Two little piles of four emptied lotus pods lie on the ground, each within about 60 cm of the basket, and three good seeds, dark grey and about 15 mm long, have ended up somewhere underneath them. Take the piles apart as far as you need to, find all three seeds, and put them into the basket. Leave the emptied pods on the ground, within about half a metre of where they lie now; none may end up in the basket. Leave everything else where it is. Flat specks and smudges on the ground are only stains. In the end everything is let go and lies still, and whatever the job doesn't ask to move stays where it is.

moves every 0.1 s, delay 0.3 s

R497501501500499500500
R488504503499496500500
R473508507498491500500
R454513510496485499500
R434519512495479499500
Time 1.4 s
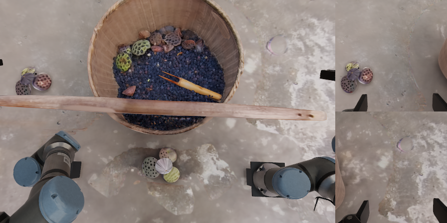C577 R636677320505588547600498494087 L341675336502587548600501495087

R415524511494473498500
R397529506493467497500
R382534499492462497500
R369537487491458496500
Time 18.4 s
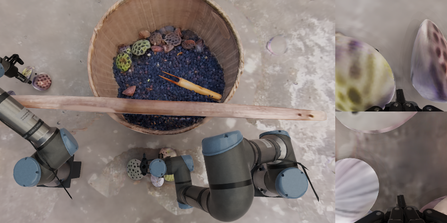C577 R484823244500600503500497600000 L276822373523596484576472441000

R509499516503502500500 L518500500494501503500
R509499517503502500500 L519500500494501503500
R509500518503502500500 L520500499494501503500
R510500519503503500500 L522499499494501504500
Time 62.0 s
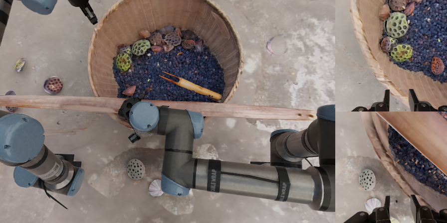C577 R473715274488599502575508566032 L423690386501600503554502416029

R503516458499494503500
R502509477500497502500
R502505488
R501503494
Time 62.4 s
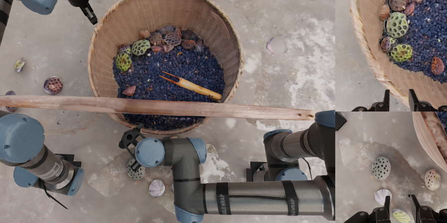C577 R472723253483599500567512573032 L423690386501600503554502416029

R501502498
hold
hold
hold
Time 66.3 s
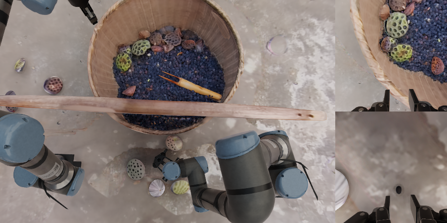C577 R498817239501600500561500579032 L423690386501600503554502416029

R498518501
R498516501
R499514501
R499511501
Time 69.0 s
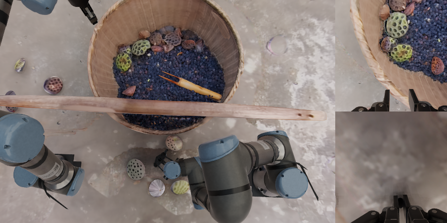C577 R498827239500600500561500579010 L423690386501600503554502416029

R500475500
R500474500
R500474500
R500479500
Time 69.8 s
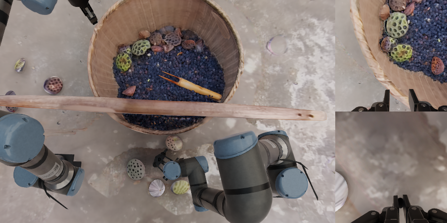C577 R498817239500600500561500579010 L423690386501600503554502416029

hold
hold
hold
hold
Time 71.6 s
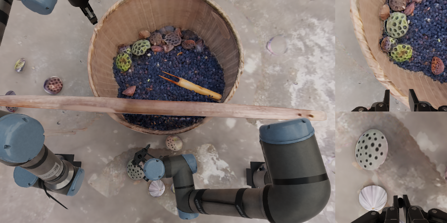C577 R475774242491600499563506577010 L423690386501600503554502416029

R500398516500502505490
R505408514500502504490
R507424512500502504490
R506446509
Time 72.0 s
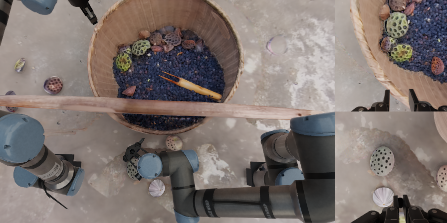C577 R471747245486599499564510576010 L423690386501600503554502416029

R505467506
R503483504
R502492503
R501496503
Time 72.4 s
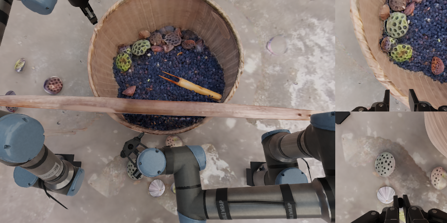C577 R472728247482598499565512575010 L423690386501600503554502416029

R500498502
hold
hold
hold
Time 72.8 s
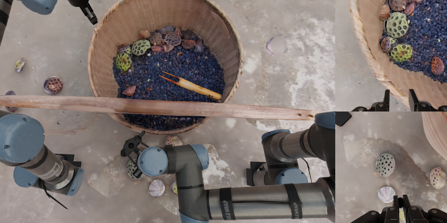C577 R473725248482598499565513575010 L423690386501600503554502416029

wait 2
R499497513500501499490
R498484546500506496490
R501468592500513493490
R511452637500519490490
R512458620500517491490
R527452636500519490490
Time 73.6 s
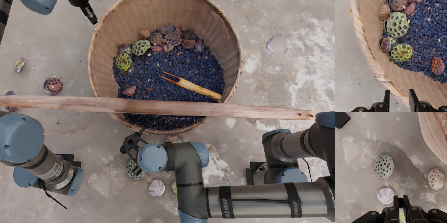C577 R472723253483598500567512573010 L423690386501600503554502416029

R524465599499514493490
R533463602499515493490
R533469586499513494490
R526478563499509495490
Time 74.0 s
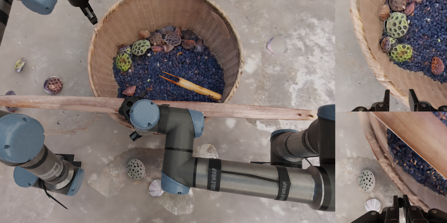C577 R475712282490599502578506563010 L423690386501600503554502416029

R518486541499506497490
R510493522499503498490
R505497511
R502500505
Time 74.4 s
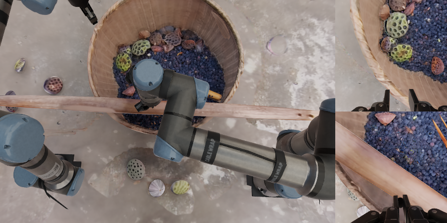C577 R482704303495600502584503554010 L423690386501600503554502416029

hold
hold
hold
hold
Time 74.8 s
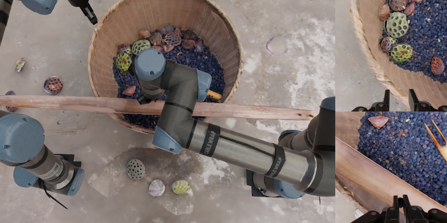C577 R484703308496600502585502552010 L423690386501600503554502416029

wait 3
R499507510500501500490
R498529540500505500490
R501562584500510499490
R513599631500515498490
R513587616500513499490
R513566588500510499490
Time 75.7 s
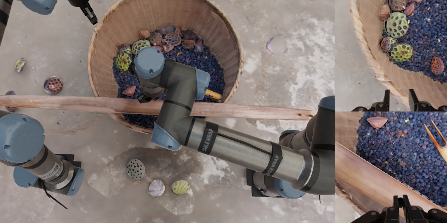C577 R484706311497600502586502551010 L423690386501600503554502416029

R530585607499513499490
R526565581499510499490
R548597613499514499490
R541577588499511499490
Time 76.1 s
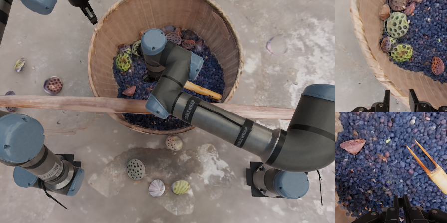C577 R486726337498600501591501542010 L423690386501600503554502416029

R561598605499513499490
R549575578499510499490
R560583581499511499490
R554571567499509500490
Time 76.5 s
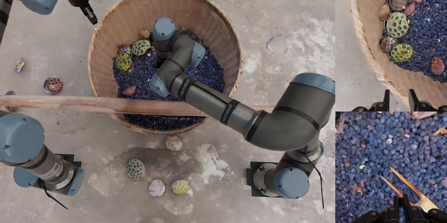C577 R494745360499600501595500533010 L423690386501600503554502416029

R542553549500507500490
R528535532500504500490
R516519518
R508509509
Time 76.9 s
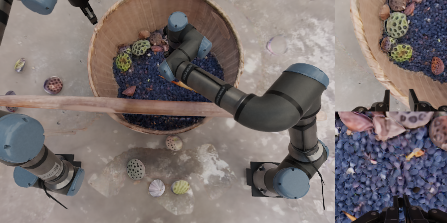C577 R507764379500600500597500524010 L423690386501600503554502416029

R504504505
R502501503
R501500502
hold
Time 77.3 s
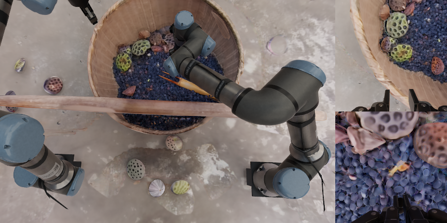C577 R513771385500600500598500522010 L423690386501600503554502416029

hold
hold
hold
hold
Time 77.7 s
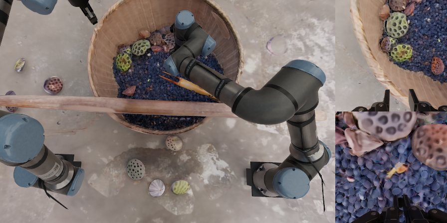C577 R513771386500600500598500522010 L423690386501600503554502416029

R500498499500500500522
R500496499500500500522
R500496499500500500522
R500496499500500500522
R500496500500500500511
R499496500
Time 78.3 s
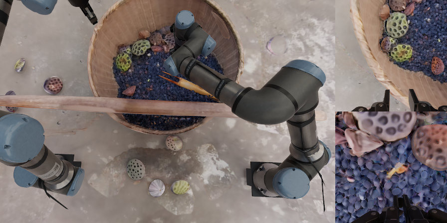C577 R513771386500600500598500522015 L423690386501600503554502416029

R499497500
hold
hold
hold
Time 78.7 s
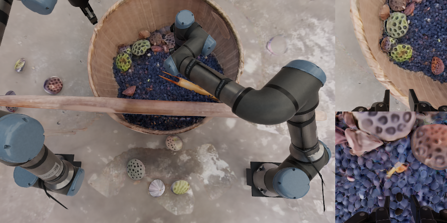C577 R513770385500600500598500522032 L423690386501600503554502416029

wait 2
R501487498
R503450493
R509400484
R518352472
R517371474
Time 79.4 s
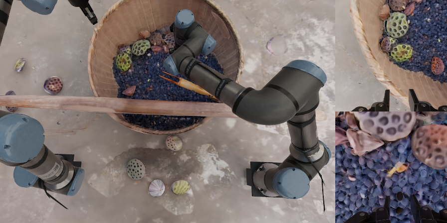C577 R513769385500600500598500522032 L423690386501600503554502416029

R526355463
R521395470
R527391465
R525409468
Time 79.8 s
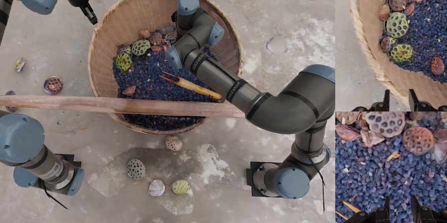C577 R516741381500600500598500522032 L423690386501600503554502416029

R520433475
R513456483
R508477490
R504489495
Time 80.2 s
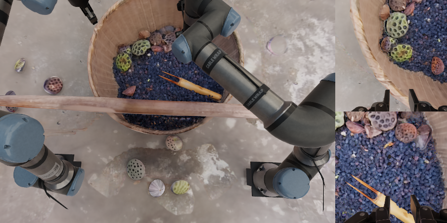C577 R521715373500600500598500522032 L423690386501600503554502416029

R502495498
R501498499
hold
hold
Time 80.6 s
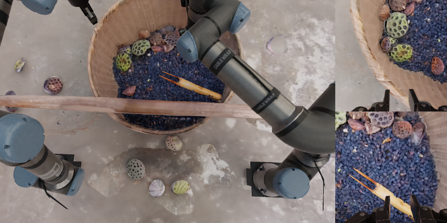C577 R524707370500600500598500522032 L423690386501600503554502416029

hold
hold
hold
hold
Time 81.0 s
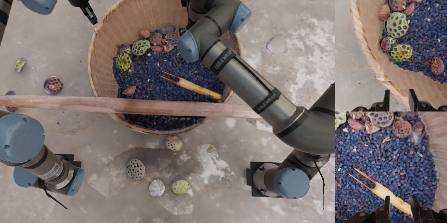C577 R524707369500600500598500522032 L423690386501600503554502416029

hold
hold
hold
hold
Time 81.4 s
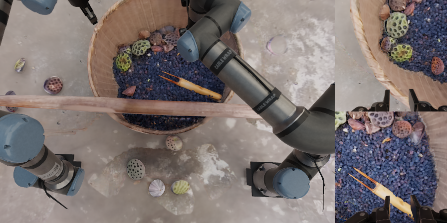C577 R524707369500600500598500522032 L423690386501600503554502416029

hold
hold
hold
hold
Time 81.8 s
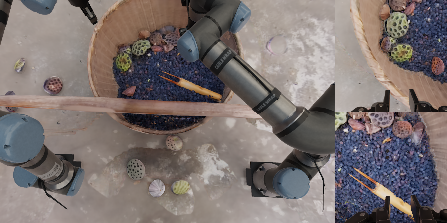C577 R524707370500600500598500522032 L423690386501600503554502416029

done
